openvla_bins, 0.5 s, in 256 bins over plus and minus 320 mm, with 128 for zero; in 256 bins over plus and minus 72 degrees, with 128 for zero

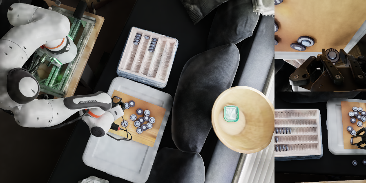R -121 47 1367, 19 -43 88, -94 -34 4, 41. Camera 1200, 0 -22 -98

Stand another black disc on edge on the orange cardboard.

128 128 128 128 128 128 5
